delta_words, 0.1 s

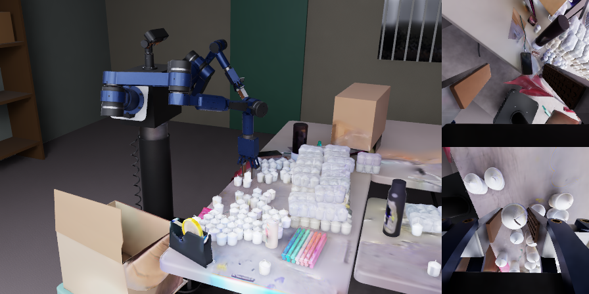R 123 751 1703, 4 100 7, 82 1 -58, 36. L 137 549 2318, 52 83 -19, 16 -31 -94, 75. Camera 847, 0 34 94, 100 0 0

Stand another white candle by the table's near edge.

R right 2 down 10 away 3 close 11
